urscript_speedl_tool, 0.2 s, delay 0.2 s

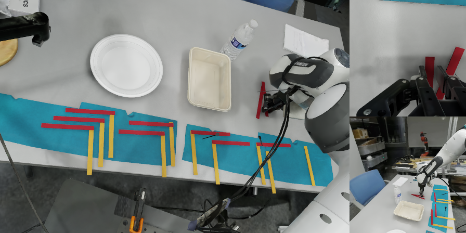R 631 852 447, 0 100 0, -100 0 0, 21. Camera 865, 29 88 38, 95 -31 0

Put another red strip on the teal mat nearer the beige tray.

speedl(in_tool([-0.004, -0.002, -0.003, 0.00, -0.01, -0.03]), a=5)
rq_move(195)
